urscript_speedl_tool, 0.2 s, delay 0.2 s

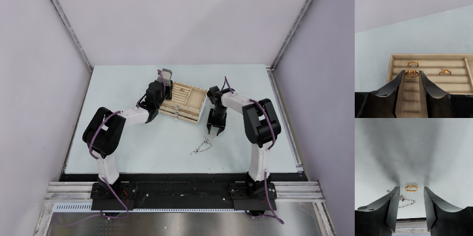R 176 935 473, -3 100 -5, 97 1 -26, 37. L -48 794 663, 35 19 92, 94 0 -35, 20. Camera 952, -1 86 51, 100 1 0

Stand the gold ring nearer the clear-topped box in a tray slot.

speedl(in_tool([0.000, 0.004, -0.002, 0.00, 0.00, 0.00]), a=5) # right
rq_move(143) # right
speedl(in_tool([-0.024, 0.001, 0.001, 0.00, -0.12, -0.01]), a=5) # left
rq_move(228) # left
